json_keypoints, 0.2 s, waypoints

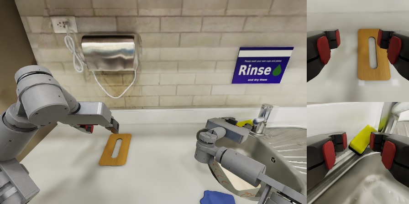R 862 -541 25, 63 -72 -30, -75 -66 -1, 72. L 711 238 112, 64 -1 -77, -6 -100 -4, 106. Base. Camera 124 -1 547, 90 -1 -44, -2 -100 -1
{"right": {"points": [786.7, -455.1, 61.7, 896.7, -510.9, 25.5, 827.3, -571.3, 24.7]}, "left": {"points": [633.8, 239.8, 204.1, 706.6, 175.4, 109.6, 714.5, 301.1, 114.2]}, "base": [0.0, 0.0, 0.000]}

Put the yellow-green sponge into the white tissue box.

{"right": {"points": [787.4, -456.1, 62.6, 897.9, -511.1, 26.6, 828.5, -572.1, 25.4]}, "left": {"points": [634.0, 239.9, 204.2, 706.5, 175.4, 109.6, 714.7, 301.0, 114.1]}}
